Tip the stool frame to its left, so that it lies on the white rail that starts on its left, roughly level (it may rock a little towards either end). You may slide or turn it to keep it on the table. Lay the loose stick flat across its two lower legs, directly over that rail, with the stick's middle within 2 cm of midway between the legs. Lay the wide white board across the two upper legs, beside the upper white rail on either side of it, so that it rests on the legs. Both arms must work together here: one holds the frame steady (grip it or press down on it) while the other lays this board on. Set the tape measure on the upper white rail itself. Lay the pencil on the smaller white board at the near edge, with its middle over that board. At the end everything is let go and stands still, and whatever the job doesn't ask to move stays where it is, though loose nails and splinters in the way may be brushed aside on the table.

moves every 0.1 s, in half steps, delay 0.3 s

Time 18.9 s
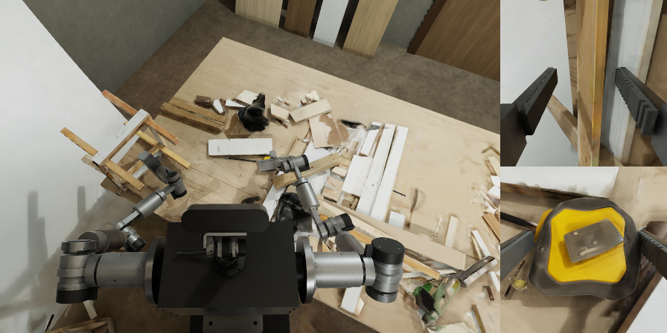C561 R524819436488581557598501520078e566754329 L374812431438556554548582469045e389757327

R493444498 L538478468
R488424496 L547476458
R485414493500498500490 L551476457
R469416485500492500490 L559474452500504494500
R457416479500486500490 L568474445502506489500
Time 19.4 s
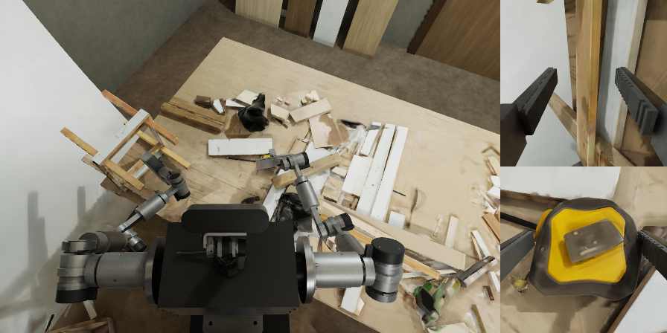C561 R523812435488582556598501520078e565753329 L379808427438556555548582469045e390758324

R441422470500480500490 L576478433505508483500
R428428464502476499490 L585480428505512477500
R420432460502474499490 L588482425506514475500
R420438458500474500490 L587478427506514475500
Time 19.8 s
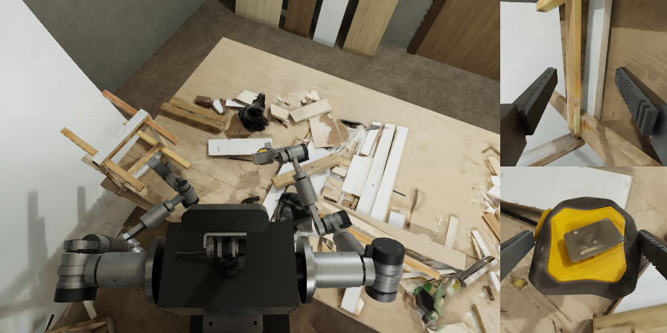C561 R516795431484582555596500527079e563751331 L393802416444559558551580469045e393762316

R417436457500472500490 L589478427505516473500
R417436457500472500490 L590476431507516470500
R417438457500472500490 L588466444509518465500
R415436457500472500490 L589456452510522461500e506510420
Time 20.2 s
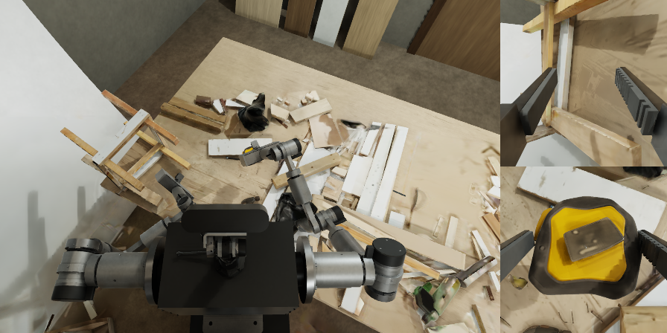C561 R497779421473582550588500548079e556747334 L415796399465565567564569466045e393768301

R428446464500476500490 L575452472511524458500e495506425
R436450467501478502490 L565448486511524454500
R453464474501484502490 L554444498511526454500
R468474481502488499490 L548442509510526456500
